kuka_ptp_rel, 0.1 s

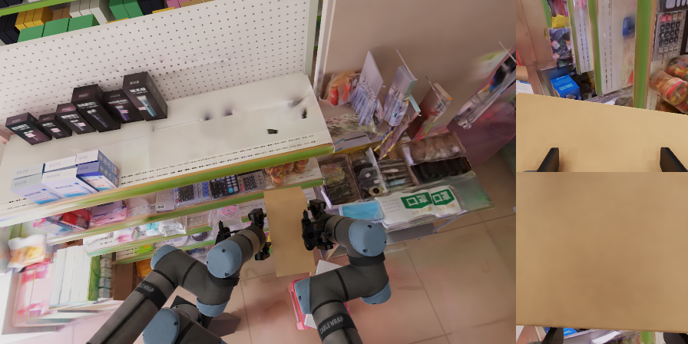R joints -49 -91 -117 -34 102 -83, 477 18 -66, 21 47 -86, 75 48 45, 88. L joints -93 -65 -139 -34 88 -122, 400 136 -67, 54 -7 -84, 75 48 45, 88. Camera 190 -21 868, 37 26 -89, 43 -90 -9

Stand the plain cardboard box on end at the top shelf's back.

R: PTP_REL {A1 0.17, A2 0.05, A3 0.47, A4 -0.13, A5 -0.06, A6 0.03}
L: PTP_REL {A1 0.35, A2 0.41, A3 0.38, A4 -0.54, A5 0.05, A6 0.22}
